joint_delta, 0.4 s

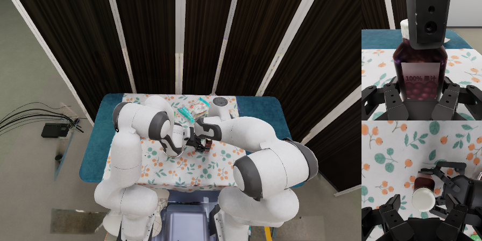R joints -13 -8 30 -149 7 142 137, 412 -121 160, 0 0 -100, -18 98 0, 75. L joints -9 30 -14 -135 -107 122 121, 411 -122 70, 5 -94 -34, -100 -5 0, 57. Camera -169 35 1176, 56 2 -83, 6 -100 2

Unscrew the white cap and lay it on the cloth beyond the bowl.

R500505502506494497508479 L500498500499500501499460
